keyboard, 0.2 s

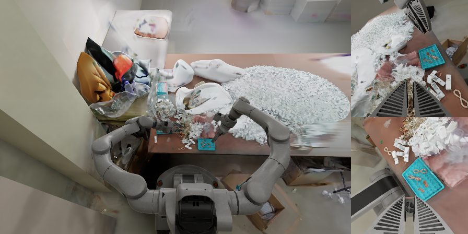R 241 1176 602, -37 91 -20, 60 40 70, 18. L 16 1163 694, 77 61 18, -11 41 -91, 13. Camera 1296, -2 82 57, 100 3 0

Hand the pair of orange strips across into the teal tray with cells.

R> a21 r6 w2 k3 e7 j2 x1 L> d17 f1 s15 k4 q1 l7
